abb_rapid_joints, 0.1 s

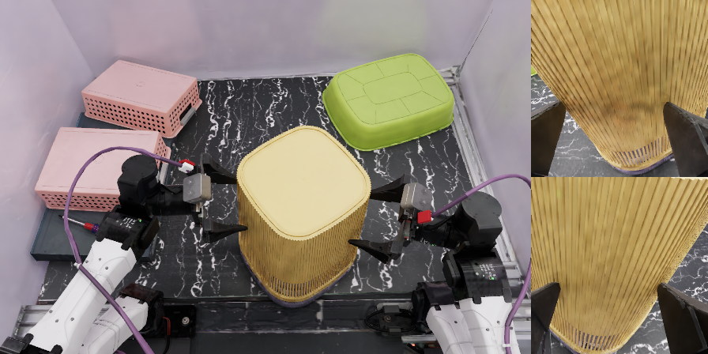R joints 2 20 27 -14 -69 -16, 138 -141 254, 31 95 -5, 94 -29 19, 92. L joints -18 47 34 0 67 21, 173 88 254, 7 -99 -9, -98 -6 -18, 92. Camera -193 23 952, 52 2 -85, -1 -100 -3
T_ROB_R: MoveAbsJ [2.3,19.9,27.4,-13.9,-69.2,-16.3], vmax, fine, tool0;
T_ROB_R: g_MoveTo 92.2;
T_ROB_L: MoveAbsJ [-18.3,46.6,34.2,0.0,67.3,21.4], vmax, fine, tool0;
T_ROB_L: g_MoveTo 92.2;

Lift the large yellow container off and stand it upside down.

T_ROB_R: MoveAbsJ [3.4,25.1,39.0,-19.6,-69.1,-17.9], vmax, fine, tool0;
T_ROB_R: g_MoveTo 91.8;
T_ROB_L: MoveAbsJ [-19.5,46.5,45.7,-10.1,69.1,23.7], vmax, fine, tool0;
T_ROB_L: g_MoveTo 92.1;
